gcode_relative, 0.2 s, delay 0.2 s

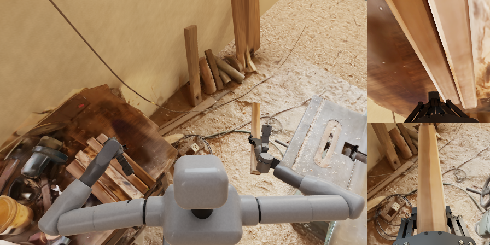R 434 -344 97, 82 -14 -56, -17 -99 -1, 45. L 343 399 125, 34 17 -92, -54 84 -4, 0. Camera -140 43 1194, 53 1 -85, -1 -100 -2

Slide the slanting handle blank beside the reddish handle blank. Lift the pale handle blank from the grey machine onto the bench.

T1 G91 G1 X8.2 Y59.7 Z3.6 A-0.5 B-0.1 C6.1 S0.0
